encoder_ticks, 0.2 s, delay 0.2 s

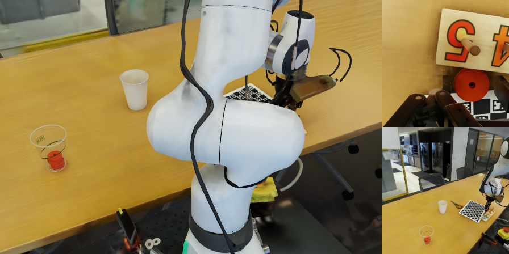R joints -40 29 -12 -128 17 157 -69, 321 -431 18, 0 0 -100, -5 100 0, 52. Camera -465 319 832, 69 -38 -62, -49 -87 -1
1596,2379,1912,592,2242,3830,1266,52

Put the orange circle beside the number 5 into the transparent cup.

1596,2380,1912,593,2242,3830,1266,9
